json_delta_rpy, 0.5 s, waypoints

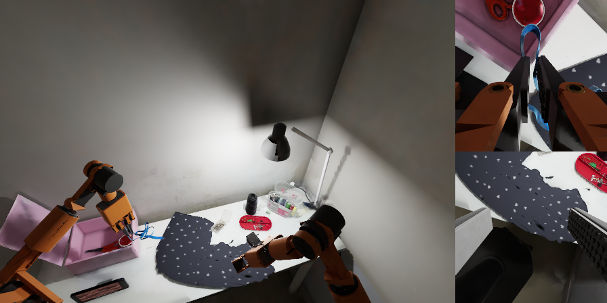R 369 -56 219, 34 26 -90, 59 -81 -1, 71. L 472 373 142, 1 0 -100, 83 -56 1, 7. Base. Camera 61 -1 890, 77 2 -64, 4 -100 1

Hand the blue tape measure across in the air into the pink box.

{"right": {"position": {"x": -0.2, "y": 0.1, "z": -0.2}, "rotation": {"roll": -0.1, "pitch": 0.0, "yaw": 0.0}, "grip": 1.00}, "left": {"position": {"x": 12.0, "y": 148.9, "z": -5.3}, "rotation": {"roll": 0.4, "pitch": -0.4, "yaw": 15.4}, "grip": 0.00}, "base": {"forward": -0.1, "left": 0.0, "turn_left": 0.0}}
